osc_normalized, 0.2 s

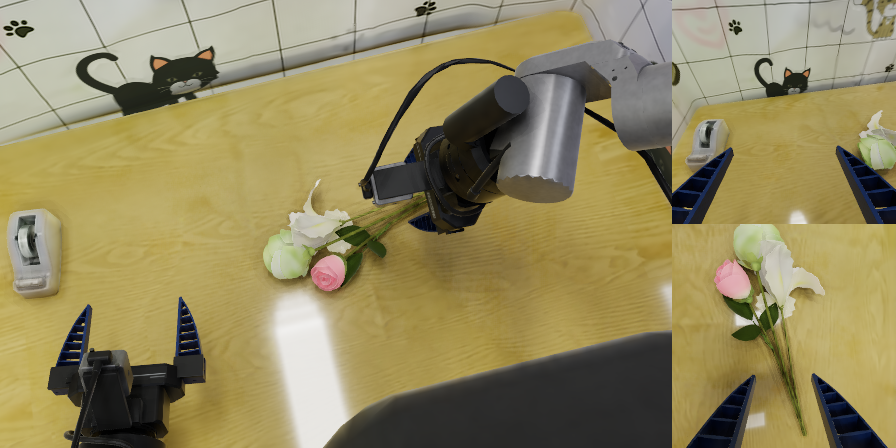R 420 -146 118, 21 29 -93, 98 -2 22, 56. L 345 215 149, 96 -15 -25, -16 -99 0, 102. Camera 123 30 928, 33 -8 -94, -24 -97 0

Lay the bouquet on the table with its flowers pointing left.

[0.034, 0.051, -0.006, -0.080, 0.001, 0.058, -0.08, 0.000, 0.000, 0.000, 0.000, 0.000, 0.000, -1.00]
